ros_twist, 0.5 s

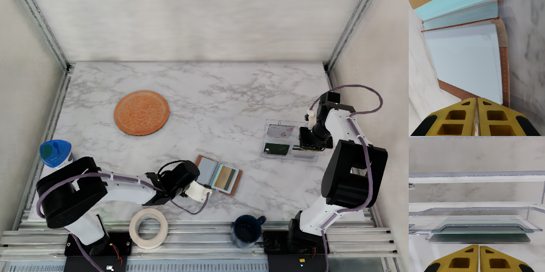R 302 -378 68, 10 0 -99, -12 -99 -1, 0. L 225 18 18, 57 -36 -74, -60 43 -68, 0. Camera -164 -6 944, 51 -2 -86, -1 -100 1

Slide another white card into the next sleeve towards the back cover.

right_twist: {linear: {x: 0.000, y: 0.001, z: 0.005}, angular: {x: 0.00, y: 0.00, z: 0.00}}
right_gripper: {position: 0.000}
left_twist: {linear: {x: 0.000, y: 0.000, z: 0.000}, angular: {x: 0.00, y: 0.00, z: 0.00}}
left_gripper: {position: 0.000}
